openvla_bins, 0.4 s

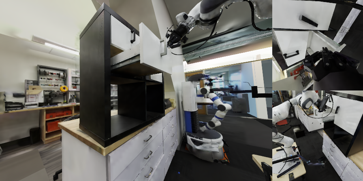R 204 -296 612, -68 71 20, 67 71 -23, 8. Camera 265, -5 -100 5

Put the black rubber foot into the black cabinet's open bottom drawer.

90 137 129 130 130 120 0
